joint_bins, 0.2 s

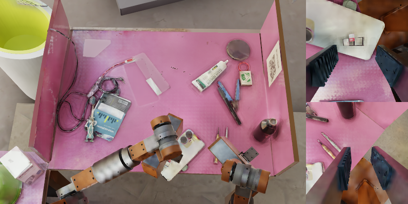R joints 118 -103 -106 -125 -43 138 33, 329 -267 112, 28 -33 -90, -76 -64 -1, 27. L joints -115 -118 150 -87 -14 120 46, 354 -47 51, -3 -6 -100, -89 45 0, 54. Camera 73 -18 1166, 38 1 -92, 2 -100 0

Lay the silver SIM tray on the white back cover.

128 128 128 128 128 128 128 76 123 125 123 118 125 142 127 158
